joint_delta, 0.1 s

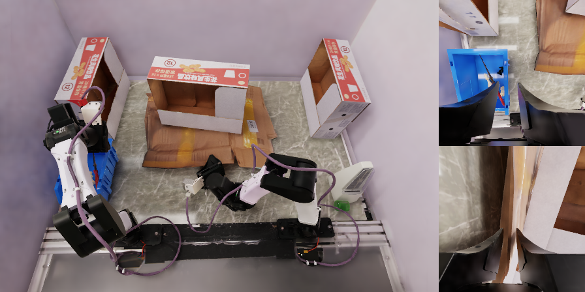R joints 70 113 37 49 38 -74, 261 27 54, 83 44 -34, 29 18 94, 29. L joints 26 70 63 -52 17 24, 267 396 182, 58 -4 -81, -5 -100 1, 40. Camera -191 45 943, 50 -6 -86, -5 -100 4

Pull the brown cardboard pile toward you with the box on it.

R535468470492537520471 L500500500500500500501
